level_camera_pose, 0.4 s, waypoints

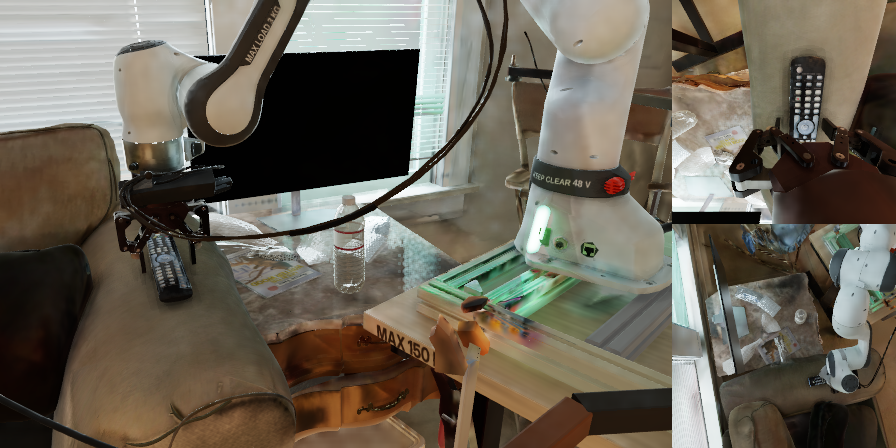R -276 386 815, -2 100 6, -91 1 -41, 76. Camera 781, 0 36 93, 100 0 0
R431596454498600506409501459076

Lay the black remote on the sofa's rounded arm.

R431593454498600506409501460076
